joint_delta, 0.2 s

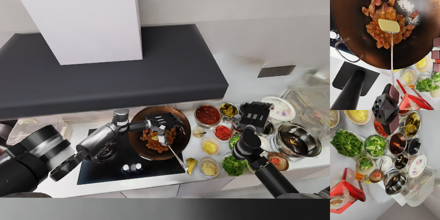R joints 122 -78 -126 -69 -63 63 66, 624 -500 379, 77 12 -63, 13 -99 -3, 117, tips -37 85 167, 69 210 227, 65 238 202, 65 257 170. L joints 28 105 143 9 52 38 85, 552 -24 318, -58 -75 -32, -70 26 66, 113, tips -33 -92 164, 46 -215 210, 39 -240 184, 37 -258 152. Torso joints 321. Base. Camera 112 -1 1162, 62 0 -79, 0 -100 0

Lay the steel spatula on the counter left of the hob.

R499502505488504500486500i500500500m500500500r500500500 L480526527430436521545492t501499499i483508495m483509495r484509496 T497 B500500500
